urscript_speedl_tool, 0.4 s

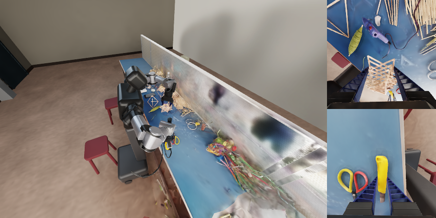R 22 975 567, 0 100 0, -98 0 -21, 28. L 30 853 986, -12 99 1, 98 12 -18, 75. Camera 993, 0 68 73, 100 0 0

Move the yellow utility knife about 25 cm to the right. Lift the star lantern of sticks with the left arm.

speedl(in_tool([-0.003, 0.002, 0.000, 0.00, 0.00, 0.00]), a=5) # right
rq_move(197) # right
speedl(in_tool([-0.149, -0.074, 0.023, -0.01, -0.06, -0.71]), a=5) # left
rq_move(80) # left
